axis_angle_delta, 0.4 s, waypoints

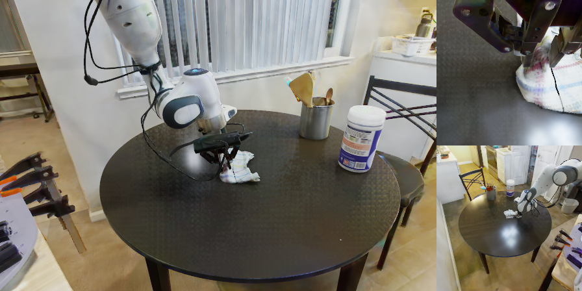R 664 -97 39, 25 -6 -97, 68 -70 22, 23. Camera 127 -597 506, 63 62 -47, 69 -72 -3

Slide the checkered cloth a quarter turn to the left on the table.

position: -0.6 0.0 0.9; rotation: -0.22 0.64 -0.74 1.3; gripper: 0.0
